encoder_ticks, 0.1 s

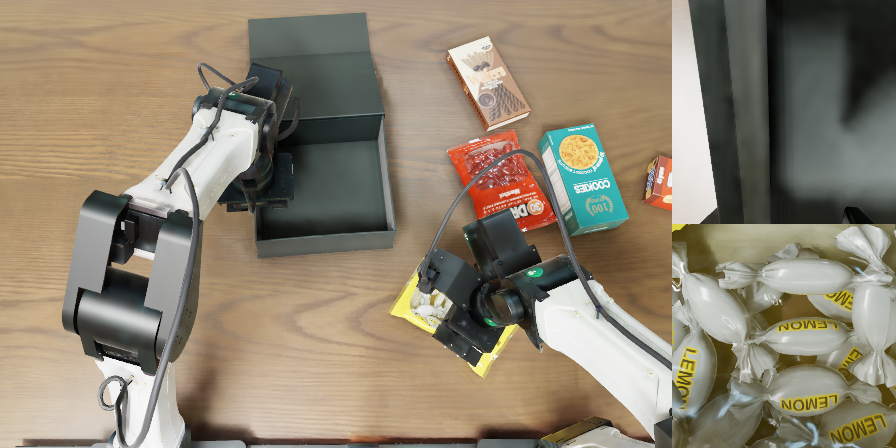R joints 23 81 35 -36 -8 -33, 202 -143 29, 8 18 -98, 83 -55 -4, 89. L joints -17 117 83 -56 2 -20, 362 139 45, -1 -2 -100, 6 -100 2, 34. Camera 34 47 903, 33 -2 -95, -1 -100 2
2306,2968,2442,1644,1953,1668,89,1855,3384,2995,1409,2071,1825,34

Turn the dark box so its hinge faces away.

2303,2962,2448,1646,1951,1665,89,1857,3381,2992,1412,2055,1820,35
